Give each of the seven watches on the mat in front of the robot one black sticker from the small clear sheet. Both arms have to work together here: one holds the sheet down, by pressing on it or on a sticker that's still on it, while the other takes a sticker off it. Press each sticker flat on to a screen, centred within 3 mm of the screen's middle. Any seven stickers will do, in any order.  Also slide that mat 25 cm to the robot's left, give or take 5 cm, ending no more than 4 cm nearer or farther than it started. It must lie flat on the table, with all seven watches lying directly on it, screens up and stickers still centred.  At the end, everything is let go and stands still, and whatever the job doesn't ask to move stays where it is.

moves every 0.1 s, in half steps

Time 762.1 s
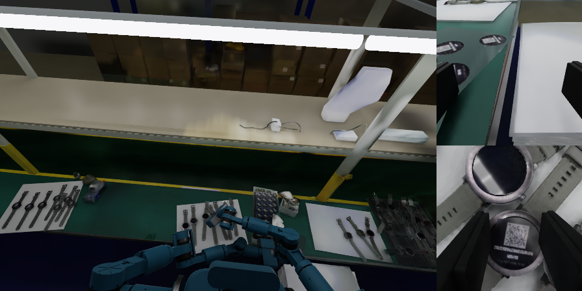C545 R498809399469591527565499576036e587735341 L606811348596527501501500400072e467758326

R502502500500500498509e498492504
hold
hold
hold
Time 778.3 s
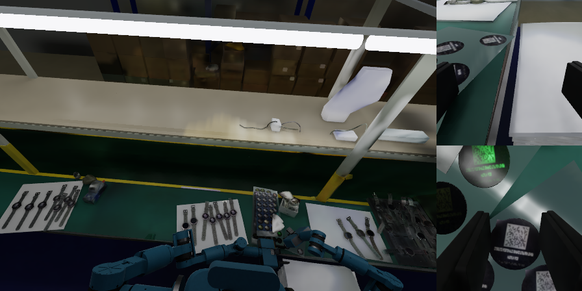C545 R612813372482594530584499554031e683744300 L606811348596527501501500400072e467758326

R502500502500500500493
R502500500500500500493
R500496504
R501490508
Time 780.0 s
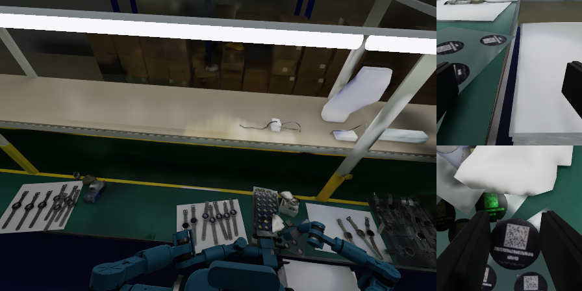C545 R607803379480593530583500555031e680739310 L606811348596527501501500400072e467758326

R425484533505494506490
R420490531505494506490
R420492529504492504490
R420492527504492504490
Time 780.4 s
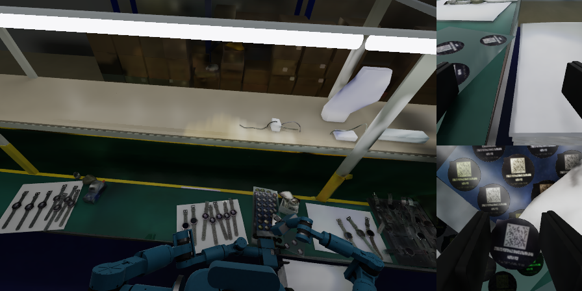C545 R590801385476592531580501559031e670741319 L606811348596527501501500400072e467758326

R418492527504492504490e441520535
R418494527504492504490e439522533
R416494525505494506490
R420494523505494506490
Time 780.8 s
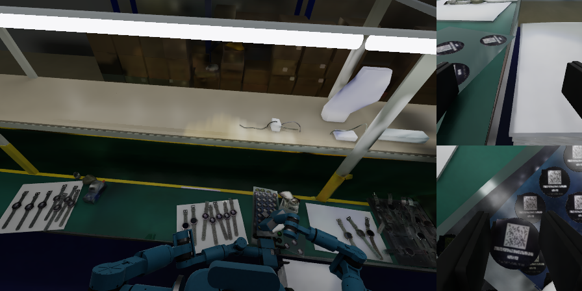C545 R572800391471590533577501563031e657744327 L606811348596527501501500400072e467758326

R419496519504492504490
R417496515504492504490
R415494512505492506490
R415496510505492506490
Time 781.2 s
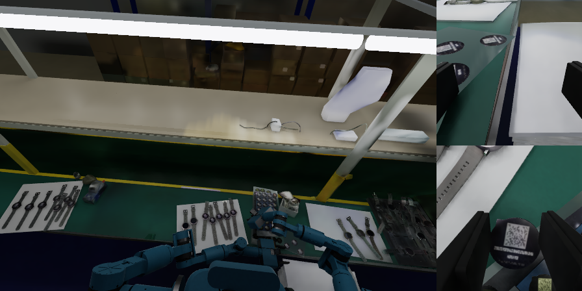C545 R554799395466588534573502568031e645745333 L606811348596527501501500400072e467758326

R416498505504492504490
R416496501504492504490
R416496499505492506490
R415498497505492506490e438514505
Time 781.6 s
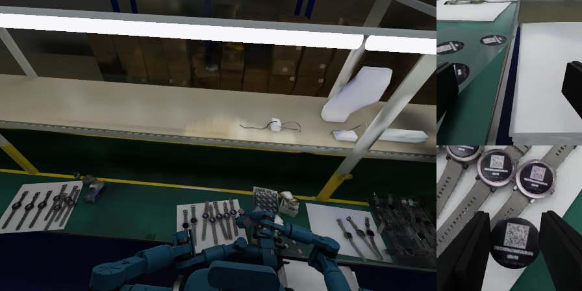C545 R536798396461585536569501572031e633746336 L606811348596527501501500400072e467758326

R415498495504494504490e436514504
R413498494505492506490
R415496493505492506490
R417498493504492504490
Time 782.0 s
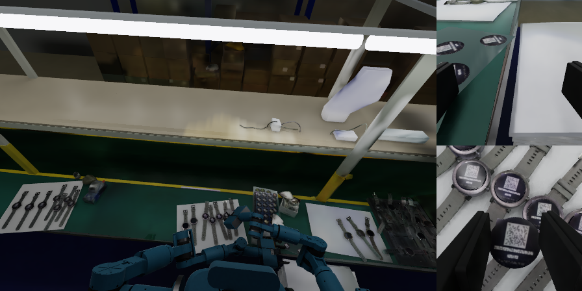C545 R518797395456582536565501576031e620748338 L606811348596527501501500400072e467758326

R415498491505492506490
R415498491505492506490
R415498493504492504490
R415498493506492503490
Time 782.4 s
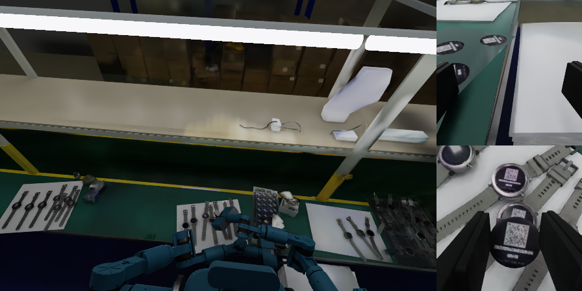C545 R500797394451579537561501579031e606747338 L606811348596527501501500400072e467758326

R415496493507492505490
R417498493505492506490
R419498493504492504490e442474505
R423498493504494504490e444470507
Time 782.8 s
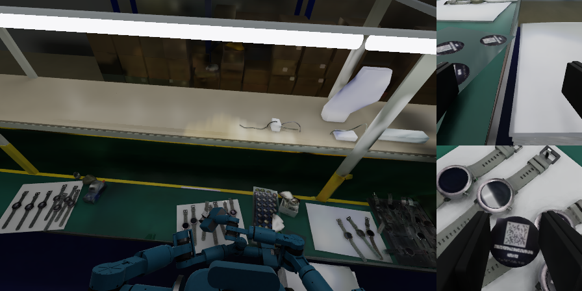C545 R482797392446576537556500583031e594744338 L606811348596527501501500400072e467758326

R442504501
R458516504502496500490
R470522507
R481526508
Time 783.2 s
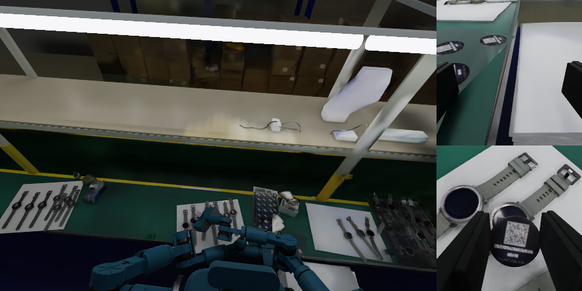C545 R473800394445575537554499584031e585742337 L606811348596527501501500400072e467758326

R488520505e489484507
R492512503e495478512
R499508506
R498506504
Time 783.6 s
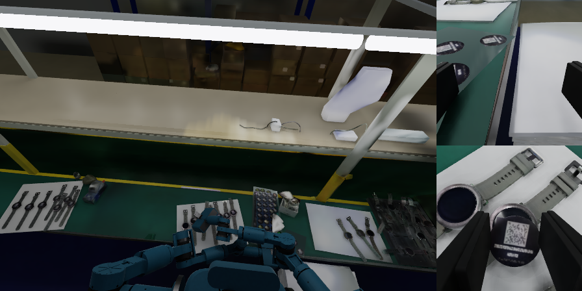C545 R472803394445575537554499584031e583740338 L606811348596527501501500400072e467758326

R496504502
hold
hold
hold
hold
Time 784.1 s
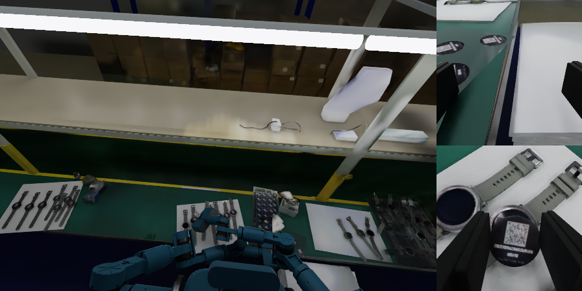C545 R471803395445575537554499584031e582739337 L606811348596527501501500400072e467758326

R494502503500500500509
R488504505
R487504507
R487506507
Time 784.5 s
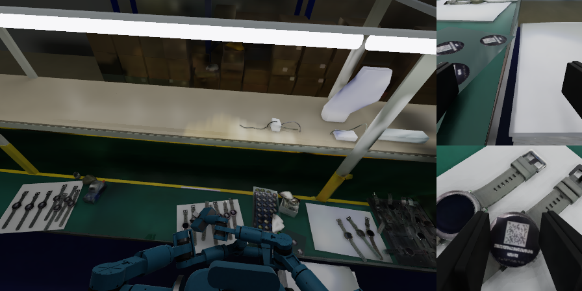C545 R469805396445575536554499584032e580739337 L606811348596527501501500400072e467758326

R492510503e490486505
R498514500e499488506
R502516502
R502518500
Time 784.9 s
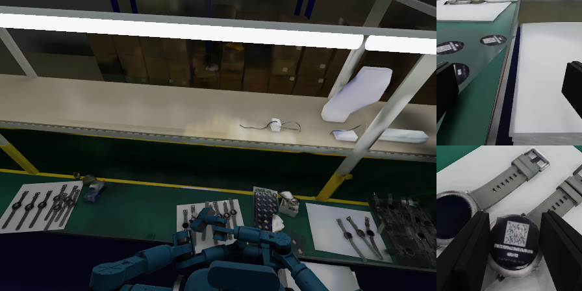C545 R468807396445575537554499584032e578737337 L606811348596527501501500400072e467758326

R500514500
R500510500
R500506500500500500514e500492504
R500502500500500500509e501490506
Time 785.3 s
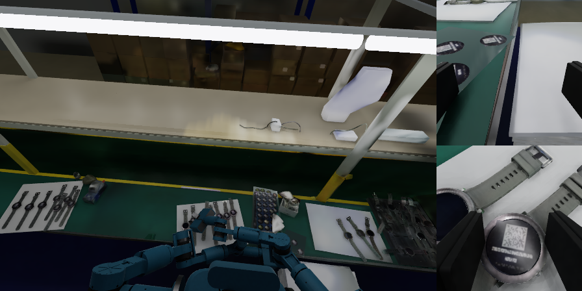C545 R468809397444574537554499584041e577737337 L606811348596527501501500400072e467758326

hold
hold
hold
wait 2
R500488500
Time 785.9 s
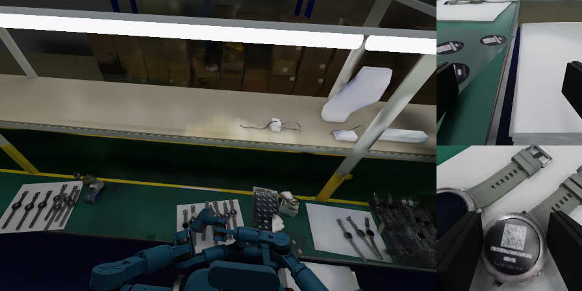C545 R468809396445575537554499584041e578736337 L606811348596527501501500400072e467758326

R500474500
R500470500
R500468502
R500482502
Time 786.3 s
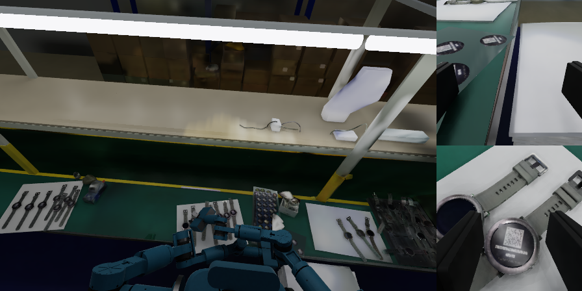C545 R468804396445575536554499584041e579734339 L606811348596527501501500400072e467758326

R500496502
hold
hold
R512488501
R524476504
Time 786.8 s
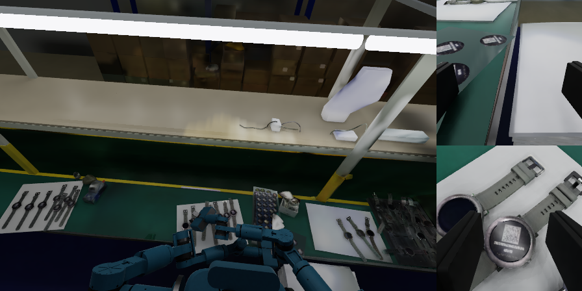C545 R470802396445575536554499584041e583734340 L606811348596527501501500400072e467758326

R563480507498502498500
R597486506496506496500
R623494507495506494500e609530508
R637498504493506493500e616538498
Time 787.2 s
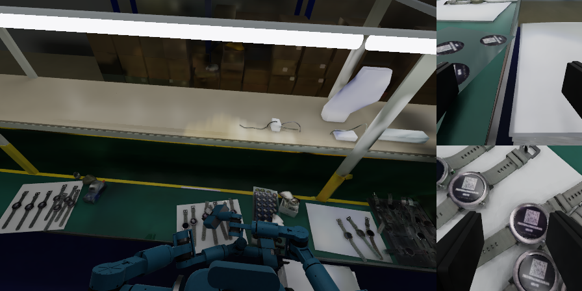C545 R492799397449578536557499582041e602736344 L606811348596527501501500400072e467758326

R641502502492508495500
R641500504493508495500
R643500504495508492500
R643500504495508492500e604518475
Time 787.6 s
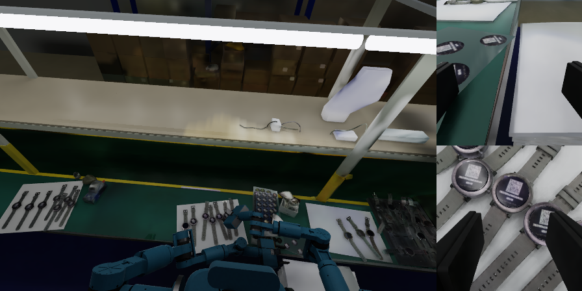C545 R523799397455583535561500579041e627738342 L606811348596527501501500400072e467758326

R643500502493508493500e602520467
R640502496491508493500
R642502492493506493500
R641502486495506492500
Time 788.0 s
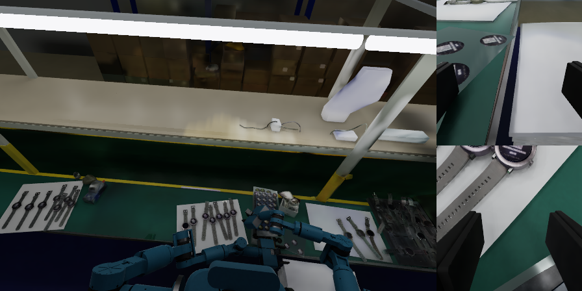C545 R553799395462587532565500576041e649739335 L606811348596527501501500400072e467758326

R638504474495508492500
R637506464495508494500e595502437
R634508454493508495500e592502430
R630510446493508493500
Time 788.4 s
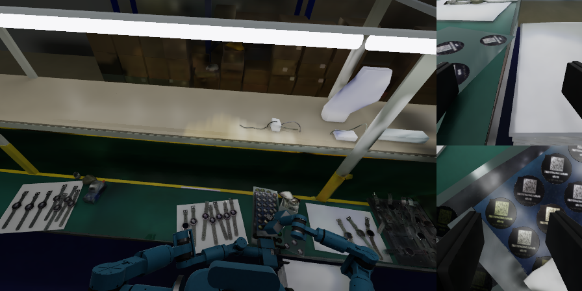C545 R583800386468590530569500573041e670738321 L606811348596527501501500400072e467758326

R627510439495506492500
R622510431493506495500
R620512423493506493500
R615512418495506492500
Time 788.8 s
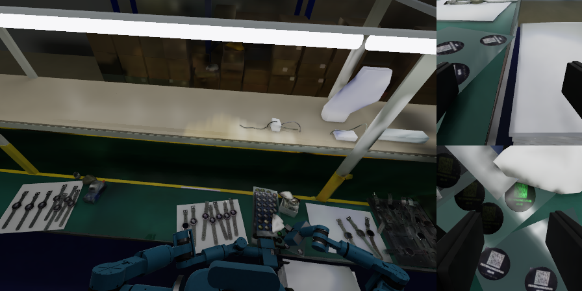C545 R608803370474593527572500570041e687734303 L606811348596527501501500400072e467758326

R599512421495506494500
R584510430495506494500
R558514451
R539520468
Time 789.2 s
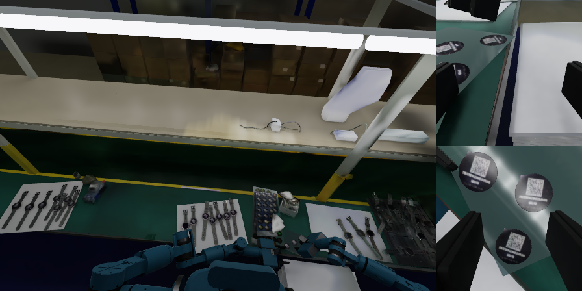C545 R624805357477594526574499568041e696730287 L606811348596527501501500400072e467758326

R519528482
R507532491498502498500e502494500
R502522496e503490508
R502512500
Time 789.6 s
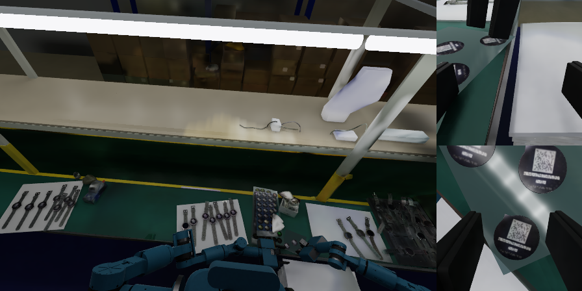C545 R625810355478594525574499567041e697729285 L606811348596527501501500400072e467758326

R500506502
hold
hold
hold
R500508498
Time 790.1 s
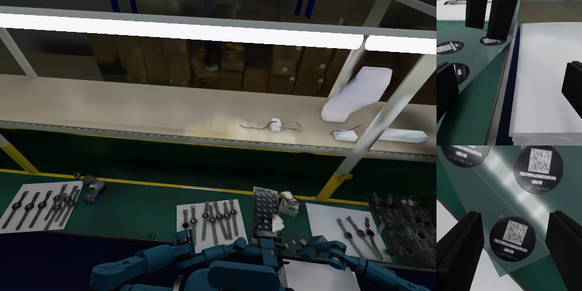C545 R626811355478594526574499567041e697729285 L606811348596527501501500400072e467758326

R501516494
R502516496
R500512498
R500506500500500500483e502490504
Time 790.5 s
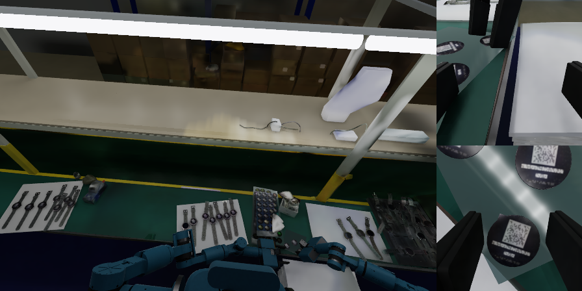C545 R626813355478594526574499567037e697729285 L606811348596527501501500400072e467758326

R500502500500500500483e505488506
R502500502500500500492
R499510490498500500492
R500502496500500500492
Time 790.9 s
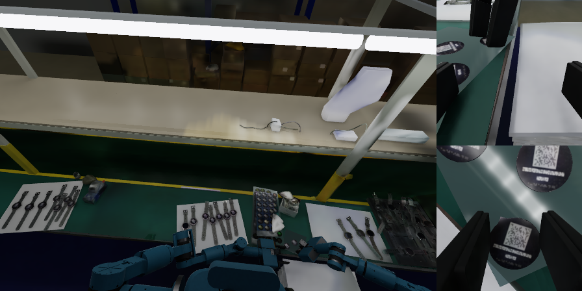C545 R626813355477594526574499567032e698728285 L606811348596527501501500400072e467758326

R500496504
R499490508
R499480506
R498474504e505478512
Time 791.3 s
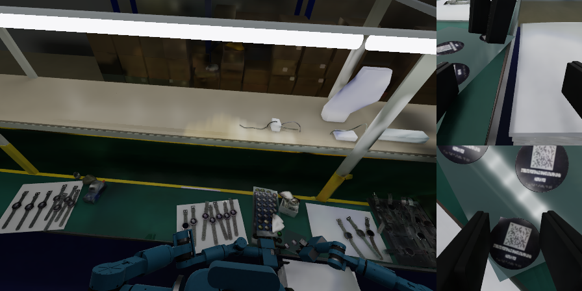C545 R626811356478594525574499567032e698727286 L606811348596527501501500400072e467758326

R506472503e508474505
R516470505
R510484501
R504496500
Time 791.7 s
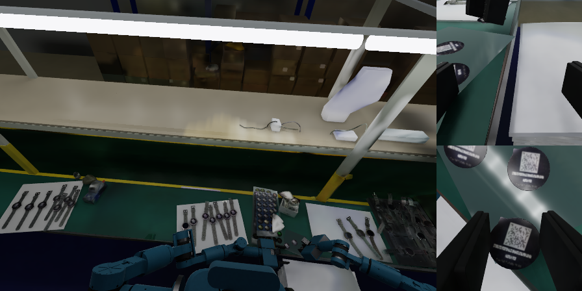C545 R627807355478594525574499567032e699724286 L606811348596527501501500400072e467758327

R500500500
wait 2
R495490510 L496488502500502498500
R488480521 L490474503499504492500
R459480540502498502490 L484466503499506490500
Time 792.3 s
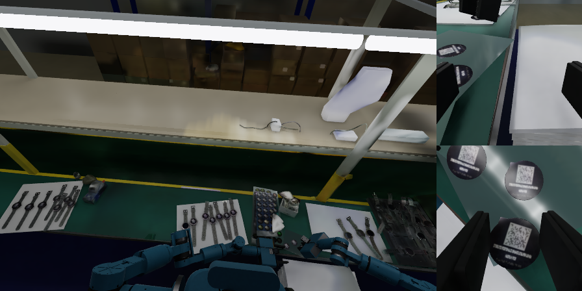C545 R625805358478594525574499567032e698724290 L604809348597524499499499400072e464760328

R434486554502496504490 L482462506499506488500
R417488561505494506490 L468454505493502487500
R411490566505494506490e444540575 L452448506485498485500
R405492563505494506490e436542574 L430436500478500482500
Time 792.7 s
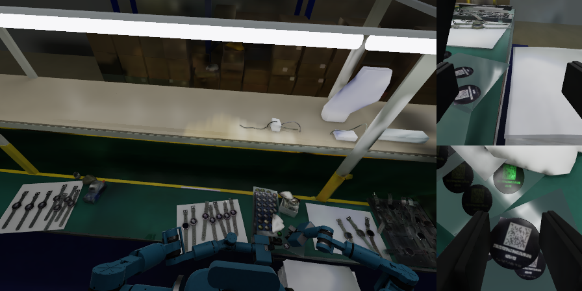C545 R608802372473592528572500570032e688730306 L595797348599512495497490401072e451764331

R401492559505494506490 L412428502470500481500
R402492553505492506490 L395454493463498487463e378516525
R400490551505494506490 L386478484453496492463e371512517
R400492547503494506490 L382490478449496494476
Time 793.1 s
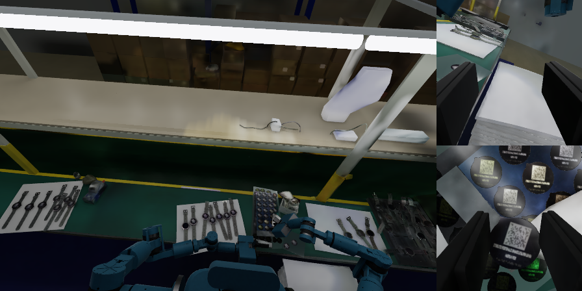C545 R587800384468590529569501573032e674734320 L573787346600500495496459409042e425768334

R397492543505492506490e425524555 L381492476449494496492
R395492537505494506490e420526549 L379494474449492494500
R390494532505494506490 L377496475449492492500
R389494522505494506490 L378506479453488492500
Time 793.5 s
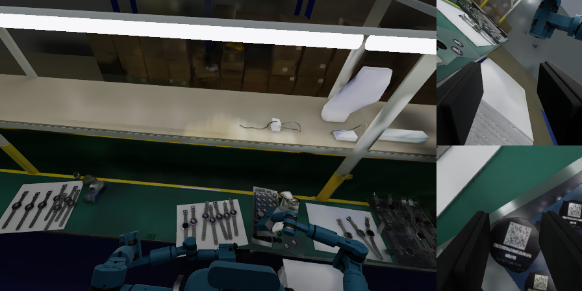C545 R564799392463588530565501576032e657738331 L547786340600495503498427432037e398771325

R386494510505494506490 L380508478455482492500
R388496500505492506490 L378514479455478492500e392512391
R389496492505492506490 L378518479459474492500e401504378
R390496484505494506490 L380524478461470491500
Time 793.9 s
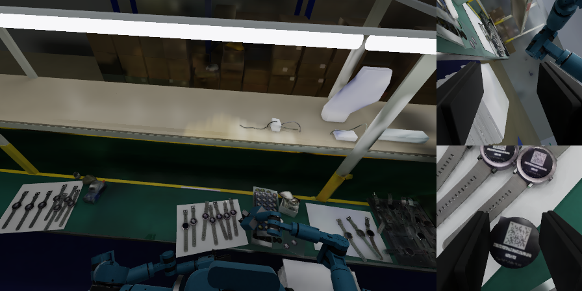C545 R540798392458585532561500579032e641741337 L520788336597491523501408460037e377774301

R390496478505494506490 L381530476461466489500
R391498473505492506490 L382534480463462489500
R391498469505492508490e420528499 L384538482465462491500e460474345
R391498469503494506490e417528493 L399548493471456492500e495480352
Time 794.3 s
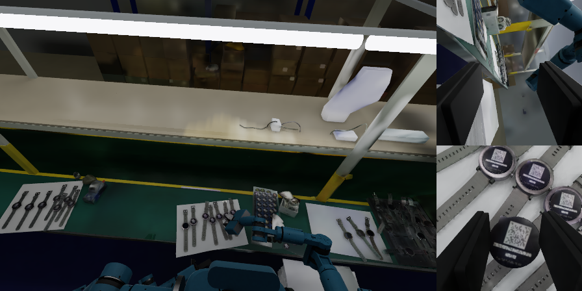C545 R517798387453582533557500582032e624745339 L495795334585493552501401485037e368772266

R391498467503494506490 L414556504477452494500
R391496469505492508490 L433558510484450495500
R391498469505492506490 L443560517488448497500
R391498471505494506490 L458554520490458497500
